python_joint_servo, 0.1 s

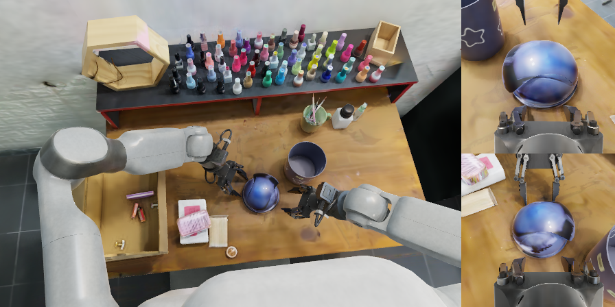R joints -15 4 -63 124 48 -24 -9, 297 -202 68, 25 44 -86, 87 -50 0, 61. L joints 158 77 -77 -75 -48 -4 36, 370 -69 16, -29 -49 -82, -87 50 0, 63. Camera 121 -1 1070, 33 -4 -94, -11 -99 0
right.servo_j([-0.255, 0.063, -1.104, 2.158, 0.846, -0.425, -0.158])
right.gripper.move(0.061)
left.servo_j([2.762, 1.342, -1.339, -1.307, -0.835, -0.065, 0.627])
left.gripper.move(0.063)

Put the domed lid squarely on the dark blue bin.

right.servo_j([-0.272, 0.096, -1.115, 2.125, 0.837, -0.407, -0.144])
right.gripper.move(0.062)
left.gripper.move(0.062)
